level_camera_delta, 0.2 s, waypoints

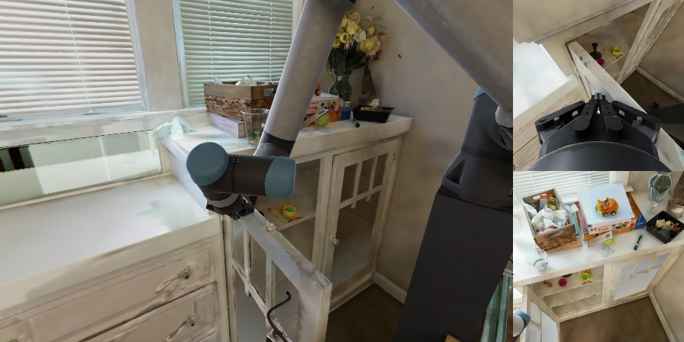R -58 381 620, 11 77 63, 99 -1 -16, 1. Camera 637, 0 38 93, 100 0 0

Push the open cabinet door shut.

R512497507500496500499
